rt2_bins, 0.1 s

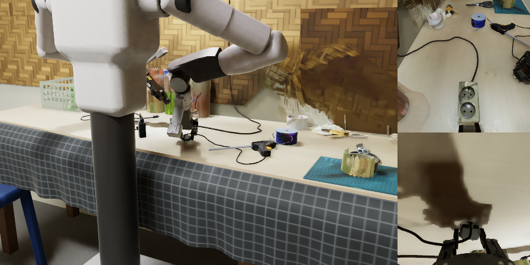R 320 -77 19, 46 16 -87, -19 98 8, 35. L 490 111 105, 8 -70 -71, -99 -11 0, 19. Camera -920 -738 408, 87 43 -26, 44 -90 0

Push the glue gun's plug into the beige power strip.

0 128 128 132 128 128 128 255 128 128 128 128 128 128 188
